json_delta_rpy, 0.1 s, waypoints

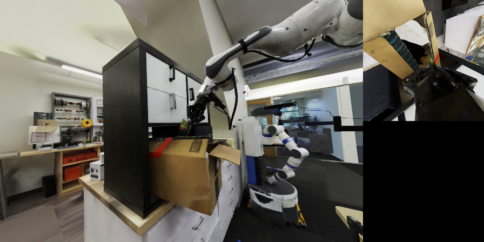R 685 16 377, 36 38 -85, 26 84 48, 7. Camera 380 524 370, 57 -82 5, -82 -57 -5

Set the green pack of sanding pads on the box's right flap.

{"arm": {"position": {"x": -31.5, "y": -0.7, "z": 26.3}, "rotation": {"roll": -1.2, "pitch": 0.1, "yaw": 0.7}, "grip": 0.00}}
